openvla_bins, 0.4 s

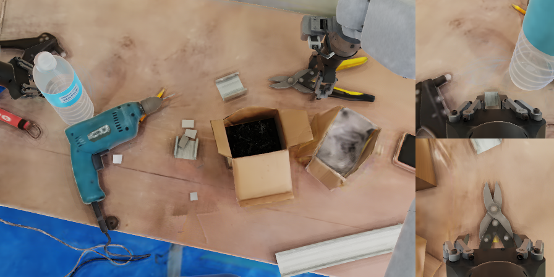R 241 -128 1083, -12 32 94, 2 -95 33, 80. L -357 -114 1075, 49 14 86, 27 91 -31, 23. Camera 992, 0 -32 -95

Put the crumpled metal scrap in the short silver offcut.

128 128 128 128 127 127 233 128 128 127 128 128 128 0
